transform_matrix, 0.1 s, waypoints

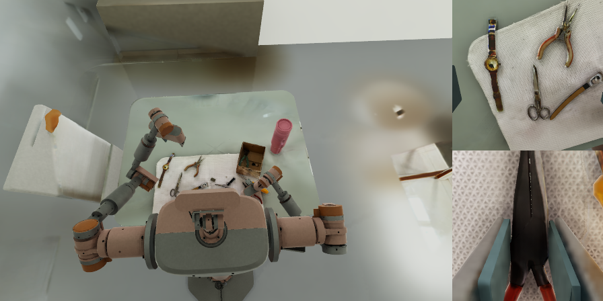R 315 -190 15, 22 12 -97, 49 -87 0, 19. L 489 180 282, 16 -6 -98, -37 -93 0, 78. Camera -151 -30 1334, 48 -3 -88, -6 -100 0
right matrix: 0.846 0.485 0.221 0.315 0.471 -0.874 0.119 -0.190 0.250 0.003 -0.968 0.015; gripper: 0.019
left matrix: 0.916 -0.366 0.164 0.489 -0.361 -0.931 -0.060 0.180 0.175 -0.005 -0.985 0.282; gripper: 0.078

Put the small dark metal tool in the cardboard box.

right matrix: 0.844 0.486 0.225 0.315 0.470 -0.874 0.126 -0.190 0.258 0.000 -0.966 0.055; gripper: 0.000
left matrix: 0.916 -0.367 0.163 0.489 -0.361 -0.930 -0.067 0.181 0.176 0.002 -0.984 0.282
